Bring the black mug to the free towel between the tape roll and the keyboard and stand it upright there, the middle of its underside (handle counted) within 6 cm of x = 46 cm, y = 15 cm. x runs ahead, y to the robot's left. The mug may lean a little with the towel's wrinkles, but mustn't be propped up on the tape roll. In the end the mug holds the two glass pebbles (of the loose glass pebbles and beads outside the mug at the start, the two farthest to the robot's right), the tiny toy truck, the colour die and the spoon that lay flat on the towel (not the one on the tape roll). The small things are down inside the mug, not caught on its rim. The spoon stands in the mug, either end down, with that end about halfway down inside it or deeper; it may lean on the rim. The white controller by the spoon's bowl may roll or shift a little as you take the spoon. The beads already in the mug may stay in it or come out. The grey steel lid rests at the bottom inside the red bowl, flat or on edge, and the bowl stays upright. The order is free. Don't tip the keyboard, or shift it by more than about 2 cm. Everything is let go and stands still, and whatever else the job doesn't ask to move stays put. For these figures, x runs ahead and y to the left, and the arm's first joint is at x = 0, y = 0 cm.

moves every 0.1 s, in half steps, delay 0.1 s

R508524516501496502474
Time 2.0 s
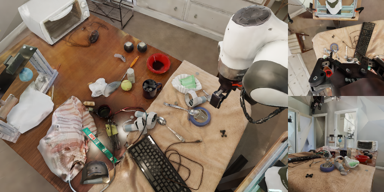C563 R569660333519598495430510430088e657595273

R515550531499492503474
R522572547500488504476
R521560543500490504487
R524564546503490505500
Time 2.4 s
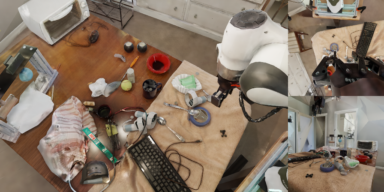C563 R570666336518598494432509428064e657595274

R525566548503488507500
R529574555505486506500
R528556544504488505500
R529558546504488505500
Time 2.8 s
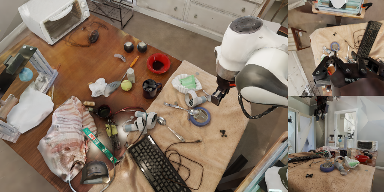C563 R572676342516599494435506424062e657595275

R526562550505486506500
R529574557505484506500
R526558545504488505500
R527562547504488505500
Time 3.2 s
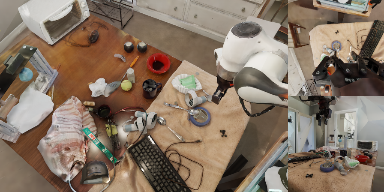C563 R575685348514599495439505421062e657595276

R526564550504486505500
R529574557505484506500
R524558546506488504500
R525560548506488504500
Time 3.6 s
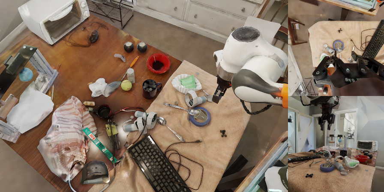C563 R578694354511599496443503418062e656595278

R524564550504488505500
R529572557504486505500
R525558548504488503500
R526560550504488503500
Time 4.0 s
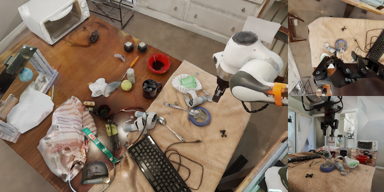C563 R581704359509600497447502415062e654595281

R524564550504486505500
R528572558505484506500
R524558546504488505500
R525560548504488503500
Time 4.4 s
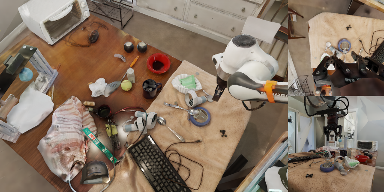C563 R584713365507600497452501412062e652596286

R524564550504486505500
R527572556504484505500
R523558544504488505500
R524562546504488505500
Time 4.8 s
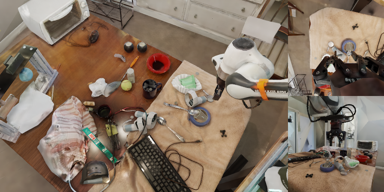C563 R587722372506600498457501410062e648598291

R522564547503488505500
R524568550503486505500
R520556541503490505500
R515552540501490506500
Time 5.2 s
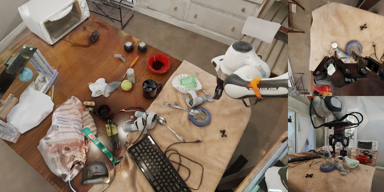C563 R591731377505600499463501407062e645600297

R510544535501492506500
R507538534502492508500
R506532535502494508500
R504526531503496505500
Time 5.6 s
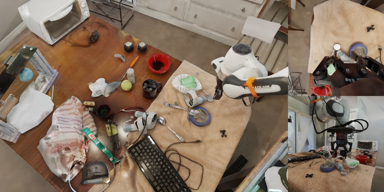C563 R593739381503600499467500406062e643602302

R503520530503496505500
R501516526503496505500
R501516524503496505500
R501516526
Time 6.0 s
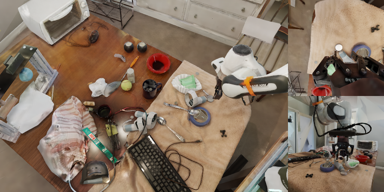C563 R594742383502600499469500405062e642603305

R501516526
R500512522
R500506518
R499502516
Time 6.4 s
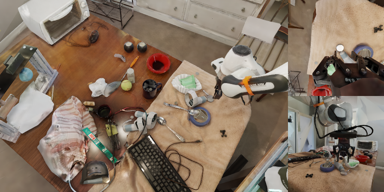C563 R595744384502600499469500405062e641604307

R498500514
R498498514
R498498514
R499500512
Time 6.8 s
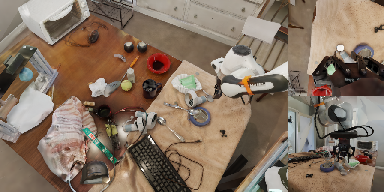C563 R595744385501600500469500405062e641604307

R500500509
R500502504
hold
hold
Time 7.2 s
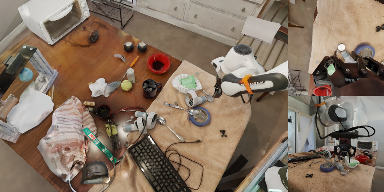C563 R595744386500600500469500405062e641604308

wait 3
R501528497
R501552497
R503564496
R504568494
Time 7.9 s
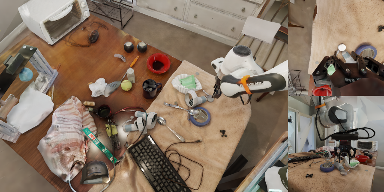C563 R595747387500600501469501405062e639606309

R504560494498502501500
R503548496
R501538497
R499528498
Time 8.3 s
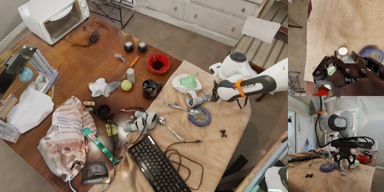C563 R595757386500600500469500405062e636609314

R497522499
R497520499
R496520500
R495520498
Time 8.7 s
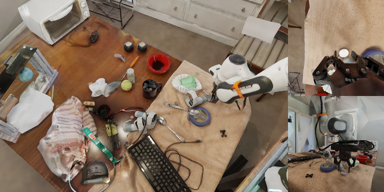C563 R596760386500600500468500405062e635611316

R495518498
R495512498
R495506498
R495502498
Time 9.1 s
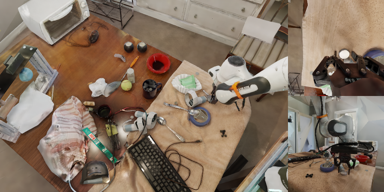C563 R596763386500600500468500405062e634612318

R495500498
R496500497
hold
hold
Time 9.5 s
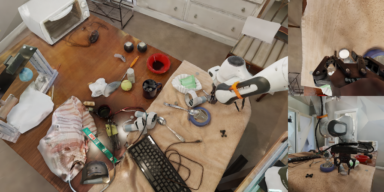C563 R595763386500600500468500405062e634612318

hold
hold
R500500500500500500460
R500500500500500500460
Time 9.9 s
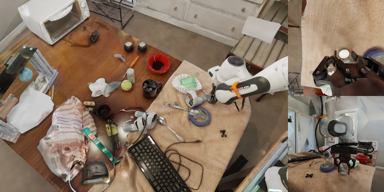C563 R595763386500600500468500405061e634612318

R500500500500500500460
R500498500500500500460
R500498500500500500460
R500498500500500500460
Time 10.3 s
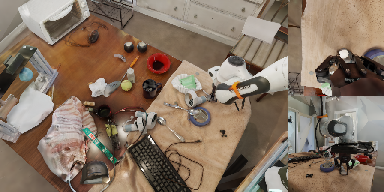C563 R595763386500600500468500405041e634612318

R500452500500500500460
R500406500
R482374513501502502490
R466354521500504504490
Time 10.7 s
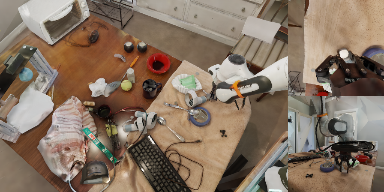C563 R594758388499600501468501405041e636611316

R448386531501506506490
R438426537501508506490
R431466542499510507490
R451490528497508504490
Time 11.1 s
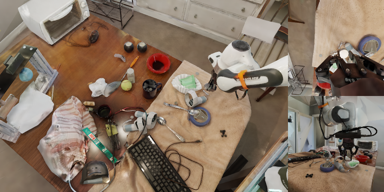C563 R586742394493600505467502405041e639607311

R447504532497508504490
R439508540497510504490
R427506551498510505490
R442504541497508504490
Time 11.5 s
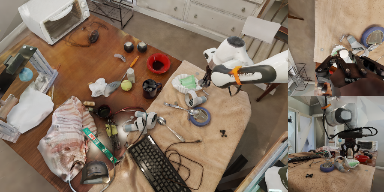C563 R578741400489599506465502406041e636609314

R438504543498508505490
R436504546498510505490
R426502553501510506490
R440504542500508504490
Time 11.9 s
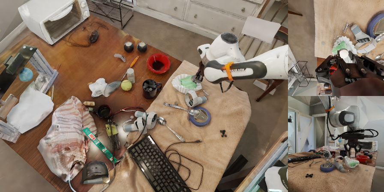C563 R569741407485599508462502407041e633613318

R437506544500508504490
R431506546499510507490
R422504555502510508490
R438504541500508504490
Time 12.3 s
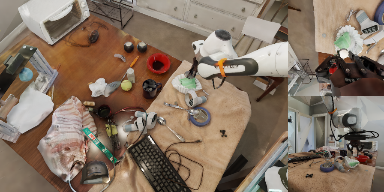C563 R560741414481598510460502408041e629618323

R435506545500508504490
R429506547501508506490
R420504554502510508490
R436506542500508504490
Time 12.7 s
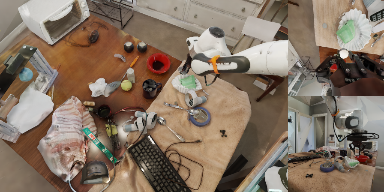C563 R551740421477596513457502410041e626624327

R432508544500508504490
R428508548499508507490
R418504555500508509490
R435506540498508505490
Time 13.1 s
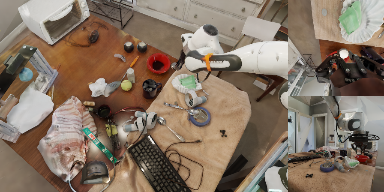C563 R542741428472595516454502411041e623631331

R433510541498508505490
R428514544500508504490
R416516551501508506490
R433514536499506503490
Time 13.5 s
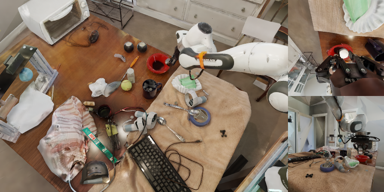C563 R533741435468593519452501413041e619639334

R440538531498504501490
R449556527498504501490
R452564525
R459554517
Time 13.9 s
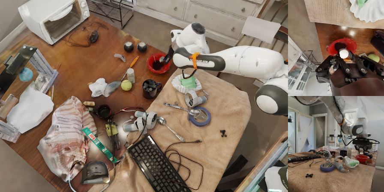C563 R526745441466592520450501413041e616649337

R467548509
R473540504
R478536500
R481532498
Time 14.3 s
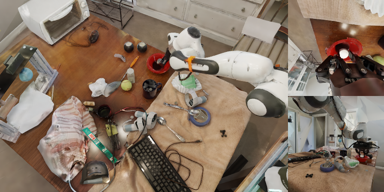C563 R523752443465591521449500414041e613659339

R484528494
R486524494
R485522492496500495490
R487522491496500495490
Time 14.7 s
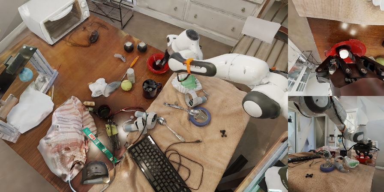C563 R522757444464591521449500414041e613664340

R487522491497500495490
R489518490497500495490
R490512489497500495490
R490506489497500495490
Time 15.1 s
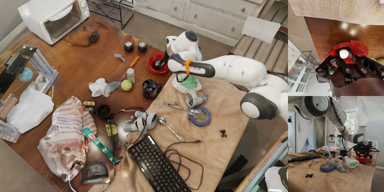C563 R521760445464591521449500414041e612667340

R489502487497500495490
R491502486497500495490
R491502486497500493490
R492502488497500495490
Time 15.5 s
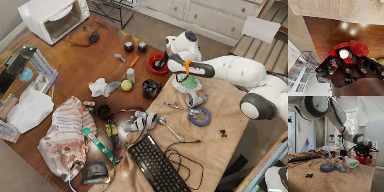C563 R521760444464591520449499414041e612668340

R497502495
R504504500
R509504505
R506502504
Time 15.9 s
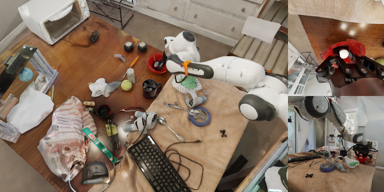C563 R519760443465592519449499414041e611669340

R504500503
hold
hold
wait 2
R500500500500500500517
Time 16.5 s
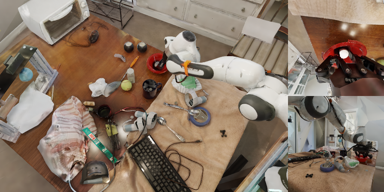C563 R520760443466592520449500414041e611669340

R500500500500500500517
R500500500500500500517
R502498499500500500511
R502452499
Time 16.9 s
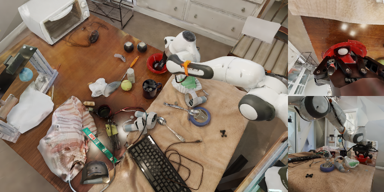C563 R520760443466592520449500414057e611669340

R500406500
R500370482498502496500
R503350461494504492500
R507382428489506486500
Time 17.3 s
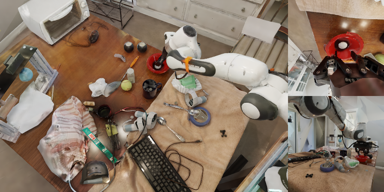C563 R518749444466592521449500414058e611664339

R511422402484506481500
R515456388482508477500
R519482411487506482500
R518488412488506484500
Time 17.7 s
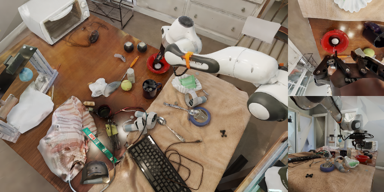C563 R516736434474595516446499416058e610652334

R518486407487508482500
R514482396486508480500
R510480415489506486500
R502480412489504487500
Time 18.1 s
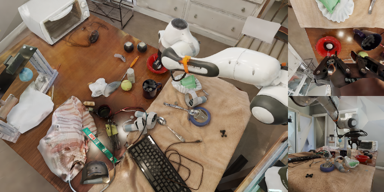C563 R516734423482598512442499418058e608646329

R499484410489506486500
R493488401488506484500
R495490420491504486500
R484492421492504488500
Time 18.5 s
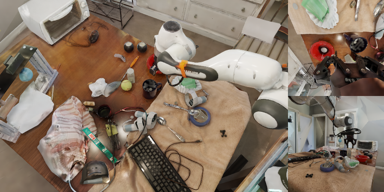C563 R513732411489599507440499420058e606643325

R480496421492504488500
R472498418490504489500
R475496434494502492500
R471498445495502494500
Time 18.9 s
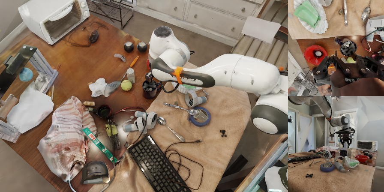C563 R509732400495600504437500422058e603642322

R473502458496500495500
R474506464
R474508468496500497500
R475508472
